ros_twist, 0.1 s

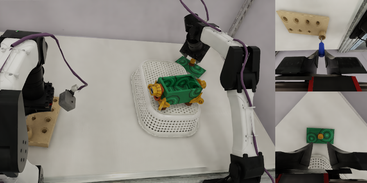R 579 -325 76, 49 -51 -71, -71 -71 2, 55. L 214 337 136, 1 3 -100, -100 3 -1, 21. Camera -249 190 731, 66 -24 -71, -15 -97 19

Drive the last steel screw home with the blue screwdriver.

right_twist: {linear: {x: 0.000, y: 0.000, z: 0.000}, angular: {x: 0.00, y: 0.00, z: 0.00}}
right_gripper: {position: 0.054}
left_twist: {linear: {x: -0.012, y: -0.001, z: -0.052}, angular: {x: 0.00, y: 0.03, z: 0.00}}
left_gripper: {position: 0.000}
